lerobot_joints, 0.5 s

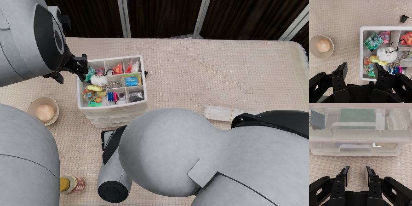R joints 44 19 6 -142 -111 153 103, 329 98 31, 58 8 -81, 13 -99 0, 30. L joints 59 -32 -57 -138 -30 116 -33, 439 222 281, -1 0 -100, 14 -99 0, 51. Camera 147 -21 841, 36 1 -93, 2 -100 0
{"right_j1.pos": 43.8, "right_j2.pos": 19.2, "right_j3.pos": 6.0, "right_j4.pos": -142.3, "right_j5.pos": -111.4, "right_j6.pos": 153.1, "right_j7.pos": 103.2, "right_grip.pos": 36, "left_j1.pos": 58.8, "left_j2.pos": -32.1, "left_j3.pos": -57.0, "left_j4.pos": -138.3, "left_j5.pos": -29.8, "left_j6.pos": 115.6, "left_j7.pos": -33.1, "left_grip.pos": 60}

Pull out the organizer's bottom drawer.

{"right_j1.pos": 42.9, "right_j2.pos": 22.9, "right_j3.pos": 3.4, "right_j4.pos": -136.6, "right_j5.pos": -112.2, "right_j6.pos": 155.9, "right_j7.pos": 100.4, "right_grip.pos": 35, "left_j1.pos": 61.6, "left_j2.pos": -28.6, "left_j3.pos": -62.8, "left_j4.pos": -141.6, "left_j5.pos": -30.5, "left_j6.pos": 123.5, "left_j7.pos": -33.2, "left_grip.pos": 29}
